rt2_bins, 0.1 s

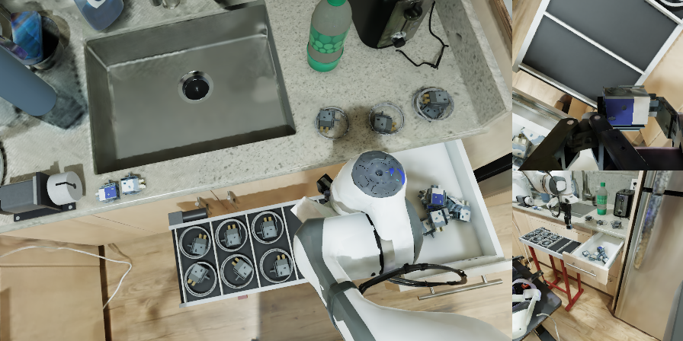R 567 37 21, 1 0 -100, 77 64 1, 51. Camera 444 181 850, 26 5 -97, -4 -100 -6

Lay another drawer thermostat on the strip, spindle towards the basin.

0 131 149 134 128 128 141 224
